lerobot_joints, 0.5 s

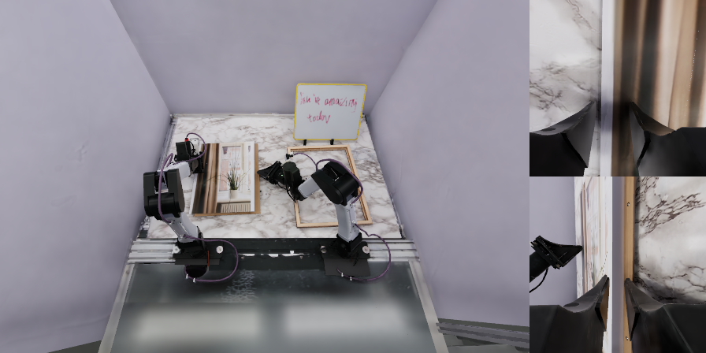R joints 39 120 46 56 -6 68, 360 44 37, 68 67 -31, 2 -44 -90, 20. L joints 9 97 50 -1 4 3, 391 362 28, 65 5 -76, 7 -100 0, 39. Camera -187 38 959, 49 -1 -87, 0 -100 1
{"right_j1.pos": 38.6, "right_j2.pos": 120.2, "right_j3.pos": 45.7, "right_j4.pos": 56.2, "right_j5.pos": -6.3, "right_j6.pos": 68.4, "right_grip.pos": 23, "left_j1.pos": 8.8, "left_j2.pos": 97.4, "left_j3.pos": 49.6, "left_j4.pos": -1.2, "left_j5.pos": 3.7, "left_j6.pos": 3.2, "left_grip.pos": 45}

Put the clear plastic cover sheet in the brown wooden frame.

{"right_j1.pos": 38.2, "right_j2.pos": 127.6, "right_j3.pos": 45.0, "right_j4.pos": 73.7, "right_j5.pos": -9.8, "right_j6.pos": 79.2, "right_grip.pos": 23, "left_j1.pos": 8.2, "left_j2.pos": 98.2, "left_j3.pos": 49.5, "left_j4.pos": -3.2, "left_j5.pos": 3.2, "left_j6.pos": 2.8, "left_grip.pos": 46}
